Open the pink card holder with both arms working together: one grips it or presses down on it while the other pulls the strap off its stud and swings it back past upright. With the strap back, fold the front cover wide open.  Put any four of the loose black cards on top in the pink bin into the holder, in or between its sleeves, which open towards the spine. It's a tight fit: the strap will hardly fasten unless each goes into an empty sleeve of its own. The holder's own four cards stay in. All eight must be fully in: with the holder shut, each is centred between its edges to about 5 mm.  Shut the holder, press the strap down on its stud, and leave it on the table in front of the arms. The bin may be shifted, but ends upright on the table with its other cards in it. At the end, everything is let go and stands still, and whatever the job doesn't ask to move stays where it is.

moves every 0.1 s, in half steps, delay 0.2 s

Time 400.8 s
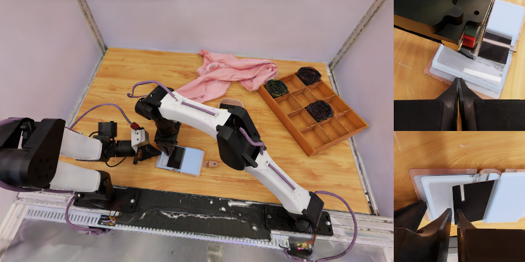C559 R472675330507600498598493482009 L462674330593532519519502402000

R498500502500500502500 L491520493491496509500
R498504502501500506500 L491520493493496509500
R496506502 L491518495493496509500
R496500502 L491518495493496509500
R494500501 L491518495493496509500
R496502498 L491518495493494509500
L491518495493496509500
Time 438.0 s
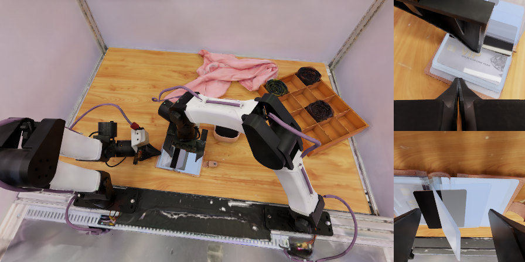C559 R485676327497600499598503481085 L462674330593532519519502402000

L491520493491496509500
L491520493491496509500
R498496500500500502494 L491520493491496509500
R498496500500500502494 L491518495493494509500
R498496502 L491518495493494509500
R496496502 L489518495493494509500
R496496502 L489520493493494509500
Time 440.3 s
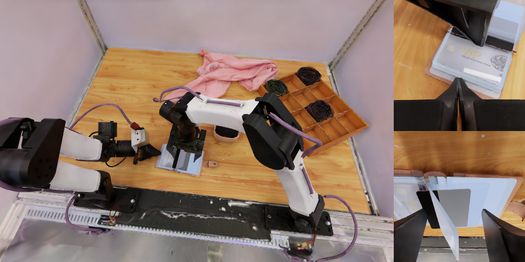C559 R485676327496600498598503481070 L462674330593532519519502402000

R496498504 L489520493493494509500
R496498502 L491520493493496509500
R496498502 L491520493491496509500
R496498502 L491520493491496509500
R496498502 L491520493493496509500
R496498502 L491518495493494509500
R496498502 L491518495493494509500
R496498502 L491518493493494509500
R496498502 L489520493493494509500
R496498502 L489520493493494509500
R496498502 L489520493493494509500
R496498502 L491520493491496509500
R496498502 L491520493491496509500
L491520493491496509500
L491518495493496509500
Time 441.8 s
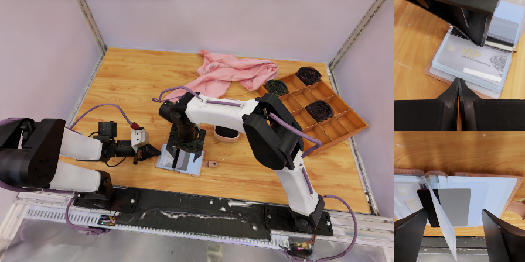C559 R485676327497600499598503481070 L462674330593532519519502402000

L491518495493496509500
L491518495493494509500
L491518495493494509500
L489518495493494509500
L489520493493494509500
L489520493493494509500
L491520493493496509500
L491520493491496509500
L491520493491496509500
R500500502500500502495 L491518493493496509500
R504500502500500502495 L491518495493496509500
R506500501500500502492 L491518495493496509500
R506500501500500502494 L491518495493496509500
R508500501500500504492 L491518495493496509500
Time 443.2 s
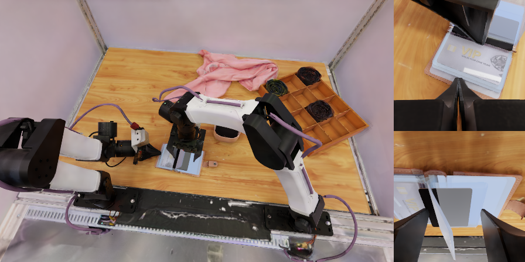C559 R485676327497600499598502481066 L462674330593532519519502402000

R508498501500500504494 L491518495493496509500
R510498501500500504492 L491518495493494509500
R510498501502500504494 L491518495493494509500
R508496501503500506495 L489518495493494509500
R508496501 L489520493493494509500
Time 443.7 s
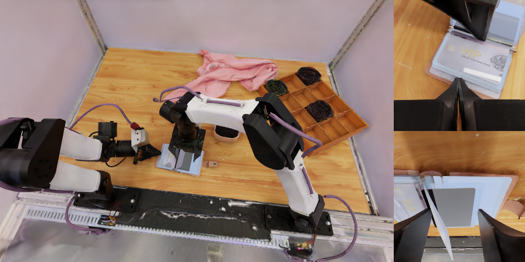C559 R486676326498600498598501481058 L462674330593532519519502402000

R506496501 L489520493493494509500
R506496501 L491520493493496509500
R506496501 L491520493491496509500
R504496500 L491520493491496509500
R504494498 L491520493493496509500
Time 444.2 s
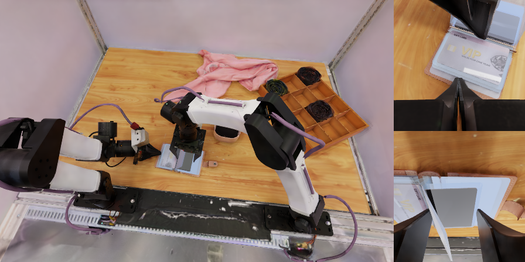C559 R486676326497600499598503481057 L462674330593532519519502402000

R502494498 L491518495493496509500
R502496498 L491518495493496509500
R502496496 L491518495493496509500
R502496496 L489518495493494509500
R502496496 L489518495493494509500
R502496498 L491518495493496509500
L491518495493496509500
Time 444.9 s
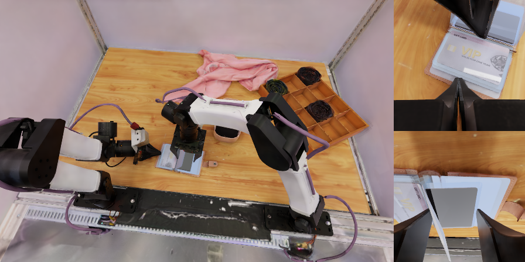C559 R486676326496600500598504481056 L462674330593532519519502402000

L491518495493496509500
L491518495493496509500
R502502498 L491518495493496509500
L491518495493496509500
R502502498 L491518495493494509500
L489518495493494509500
L489518495493494509500
L489520493493494509500
L491518493493496509500
L491518493493496509500
R508500497497500494500 L491520493493496509500
R512502497497500492500 L491518495493496509500
R516502495497500490500 L491518495493496509500
R520502494497500488500 L491518495493496509500
R526504494497500484506 L491518495493496509500
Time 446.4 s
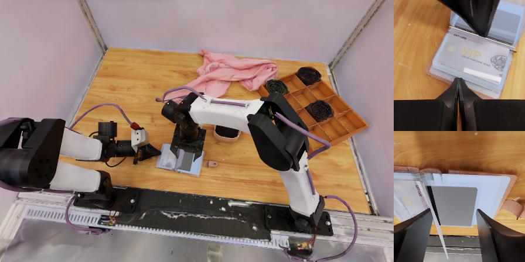C559 R486675326495600500598505482056 L462674330593532519519502402000

R530504493496500482506 L491518495493496509500
R529506491496500482505 L489518495493494509500
R533512489494500480500 L489518495493494509500
R535514489494500480500 L491518495493496509500
R535514489494500482500 L491518495493496509500
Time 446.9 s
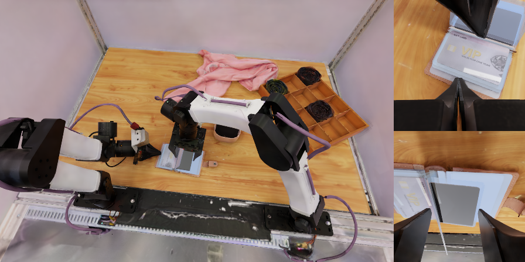C559 R486674327494600500598506482061 L462674330593532519519502402000

R535516487494500480500 L491518495493496509500
R535516487494500480500 L491518495493496509500
R533516489494500482500 L491518495493496509500
R529514491497500484500 L491518495493496509500
R522514494497500488500 L491518495493494509500
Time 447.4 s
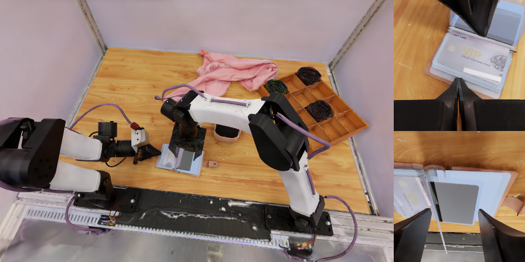C559 R487674326496600499598504482061 L462674330593532519519502402000

R514508497499500492500 L489518495493494509500
R512506497499500494500 L489518495493494509500
R510504497 L489520493493494509500
R506504499 L491518493493496509500
R504504500 L491518493493496509500
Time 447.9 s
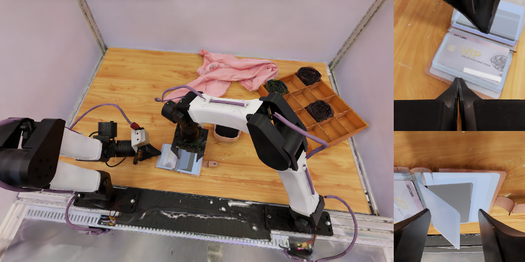C559 R489675326501600499598499482061 L462674330593532519519502402000

R500504500 L491520493493496509500
R496504500 L491518495493496509500
R494502501 L491518495493496509500
R494500501 L491518495493496509500
R494498501 L491518495493496509500
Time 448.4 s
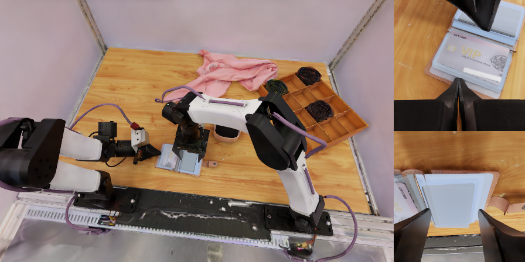C559 R490676325503600498598496482061 L462674330593532519519502402000

R494498501 L491518495493496509500
R496498500 L491518495493494509500
L489518495493494509500
L489518495493494509500
L489520493493494509500
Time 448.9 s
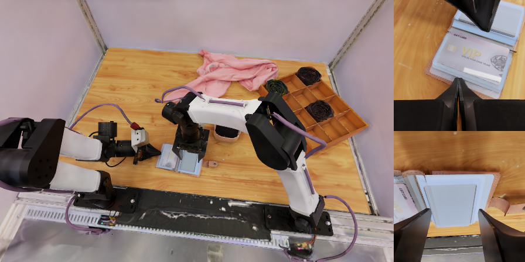C559 R490676326503600498598497482061 L462674330593532519519502402000

L491518493493496509500
L491518493493496509500
L491520493493496509500
L491518495493496509500
L491518495493496509500
R500490500 L491518495493496509500
R500482502 L491518495493496509500
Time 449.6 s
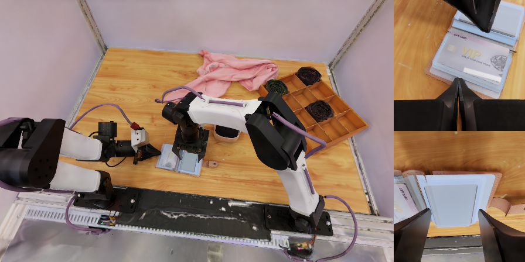C559 R490676325502600498598497482061 L462674330593532519519502402000

R504482502500500498496 L491518495493496509500
R506482503500500498500 L491518495493494509500
R508482503500500496492 L491518495493494509500
R510482503499500494494 L489518495493494509500
R510488503 L489520493493494509500
R509492505 L489520493493494509500
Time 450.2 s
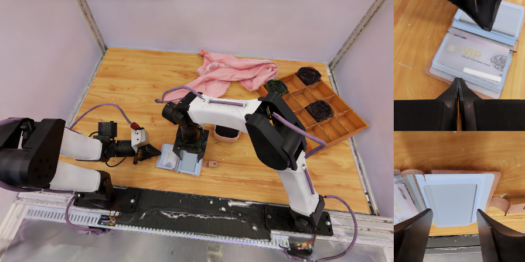C559 R490676325503600497598497482053 L462674330593532519519502402000

R507494507 L491520493493496509500
R509494507501500494500 L491520493491496509500
R511494507501500494500 L491520493491496509500
R512494505501500492500 L491520493493496509500
R511494507501498492500 L491518495493496509500
R511494507501500494500 L491518495493496509500
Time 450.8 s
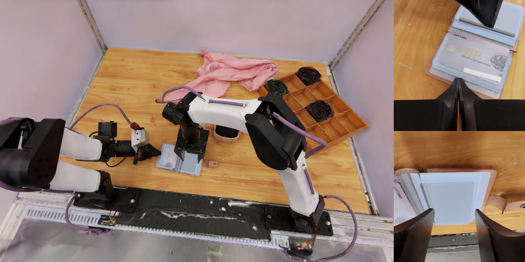C559 R491676324504600496598495482053 L462674330593532519519502402000

R509494509501500494500 L491518495493496509500
R507494509503500494500 L491518495493496509500
R507494509503500494500 L491518495493494509500
R505496510 L491518495493496509500
R505500506 L489518495493494509500
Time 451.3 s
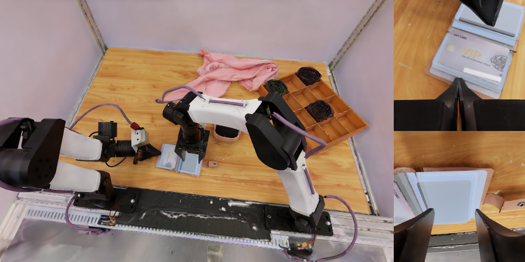C559 R492675325506600496598494482053 L462674330593532519519502402000

R504504504 L489520493493494509500
R504506500 L491518495493496509500
R502506500 L491518495493496509500
L491518493493496509500
L489518495493494509500
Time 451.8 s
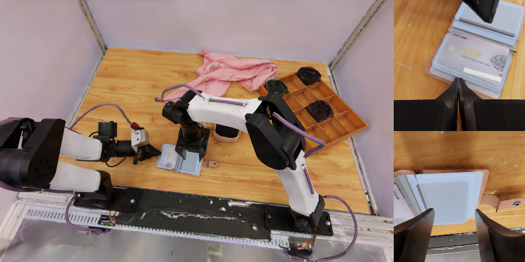C559 R493675325508600497598491481053 L462674330593532519519502402000

L491518495493496509500
R498478500 L491518495493496509500
R498456500 L491518495493496509500
R505442508500482500500 L491518495493496509500
R515434515502466500500 L491518495493496509500
R532438519504452498500 L491518495493496509500
R542446522504444496500 L489518495493494509500
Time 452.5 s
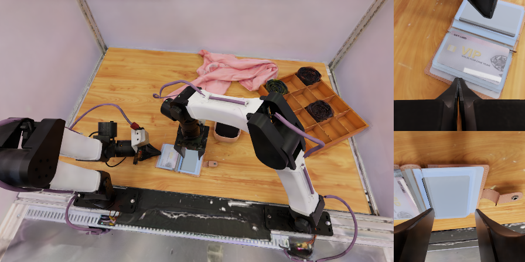C559 R492669327507600498599493486053 L462674330593532519519502402000

R549448528503440494500 L491518495493496509500
R547444534506436495500 L491518495493496509500
R548446540506434497505 L491518495493496509500
R552452541506434499505 L489518495493494509500
R554456543508434499505 L491518495493496509500
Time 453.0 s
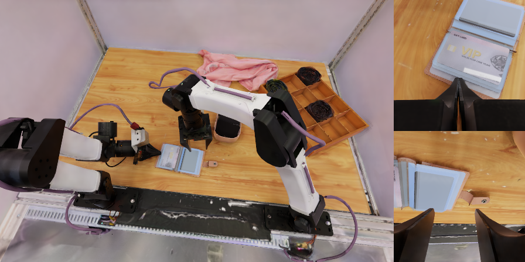C559 R499664333512599502598488517053 L462674330593532519519502402000

R553456547508434501500 L491518495493496509500
R553460547510432501500 L491518495493496509500
R552470545510432501500 L491518495493494509500
R552482545508432501500 L491518495493496509500
R547490548510432501500 L489518495493496509500
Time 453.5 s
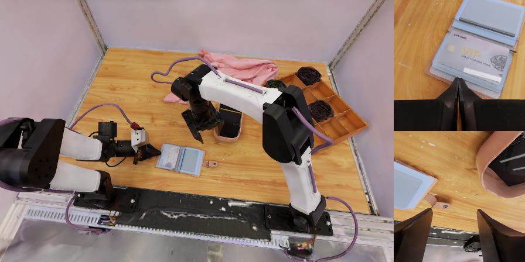C559 R509660341513599506585485550058 L462674330593532519519502402000

R541496551510432503505 L489520493493494509500
R537500549512434505505 L491518495493496509500
R520494538511450507500 L491518495493496509500
R513496537513452507500 L491518493493494509500
R507496535513456507500 L491518495493494509500
